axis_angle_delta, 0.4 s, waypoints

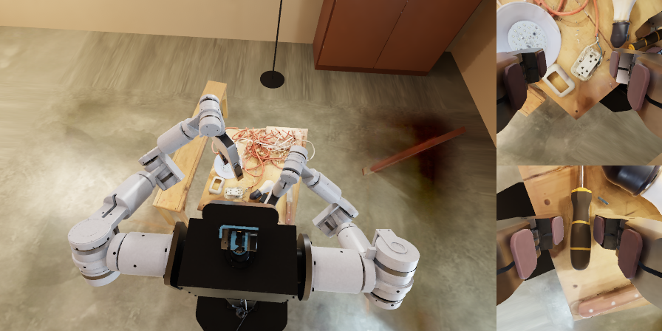R 334 -72 12, 8 16 -98, 90 -43 0, 53. L 472 82 165, 0 -14 -99, -79 -61 8, 101. Camera -142 -23 1273, 50 3 -86, 8 -100 1

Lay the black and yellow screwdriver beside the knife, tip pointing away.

right position: 0.0 0.0 -0.1; rotation: 0.32 0.72 0.61 0.1; gripper: 2.7
left position: 0.0 0.0 0.0; gripper: 10.1
